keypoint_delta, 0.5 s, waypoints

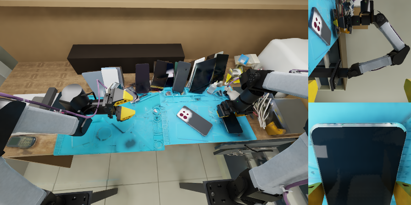R 386 541 276, -1 100 -4, 100 1 7, 72. L -72 409 240, 100 0 6, 0 -100 2, 92. Camera 565, 3 85 53, 100 -4 0

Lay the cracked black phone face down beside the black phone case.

R500507503509500507495499506 L500500500500496500500505500
